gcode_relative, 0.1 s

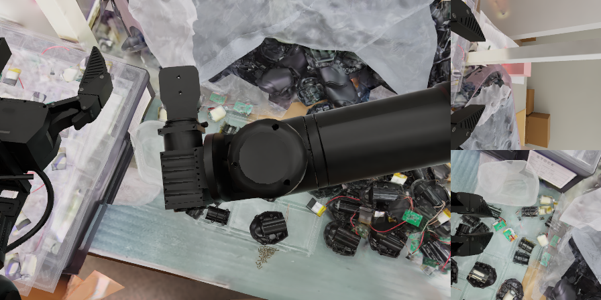R 349 71 44, 17 1 -99, 8 -100 0, 29. L 480 242 257, 95 -13 -29, -14 -99 -1, 108. Camera 175 44 750, 30 -1 -95, -4 -100 0

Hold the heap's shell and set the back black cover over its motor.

T1 G91 G1 X1.1 Y3.2 Z-0.2 A-0.1 B1.2 C-3.1 S30.5
